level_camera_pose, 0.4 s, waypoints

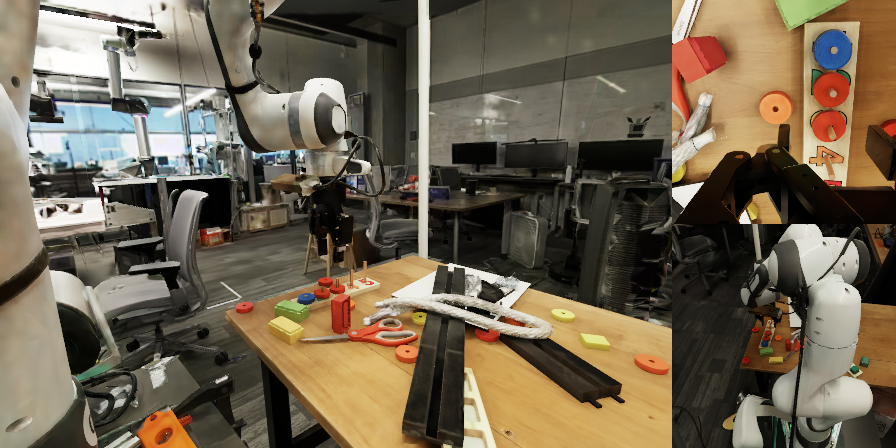R -19 212 679, -1 100 -1, -55 1 83, 55. Camera 319, -1 21 98, 100 3 0
R495553420499600499445501583055

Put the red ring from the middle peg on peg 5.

R499566427500600499444501583056
